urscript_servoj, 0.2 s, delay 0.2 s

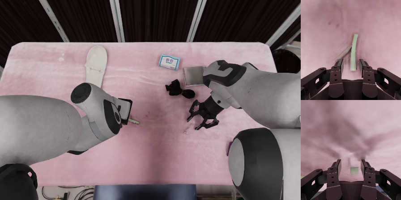R joints 6 32 -13 -120 37 115 -36, 452 -208 25, -40 49 -78, -69 -71 -9, 40. L joints -5 19 -13 -142 -44 166 81, 460 100 29, 7 -27 -96, -98 17 -12, 33. Camera 217 -14 849, 38 0 -93, 4 -100 1
servoj([0.1097, 0.5574, -0.2217, -2.0882, 0.6398, 1.9993, -0.6268]) # right
rq_move(135) # right
servoj([-0.0815, 0.3378, -0.2297, -2.4856, -0.7687, 2.9037, 1.4141]) # left
rq_move(156) # left

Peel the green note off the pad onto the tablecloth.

servoj([0.0570, 0.4932, -0.2614, -1.9680, 0.5531, 1.8189, -0.5697]) # right
rq_move(134) # right
servoj([-0.0912, 0.0888, -0.1489, -2.5669, -0.6099, 2.7207, 1.2787]) # left
rq_move(157) # left
